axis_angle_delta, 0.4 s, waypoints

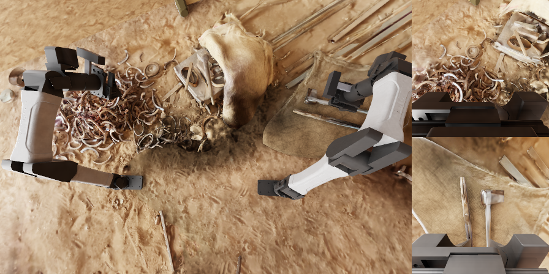R 361 -622 101, 7 4 -100, 95 -32 6, 46. L 393 333 203, 43 -20 -88, -42 -91 1, 50. Camera 119 -126 794, 15 11 -98, 2 -99 -11

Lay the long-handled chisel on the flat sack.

right position: -1.3 0.9 5.2; rotation: -0.53 -0.74 -0.41 12.7; gripper: 4.8
left position: 0.0 0.0 0.0; rotation: 0.67 0.56 -0.48 0.6
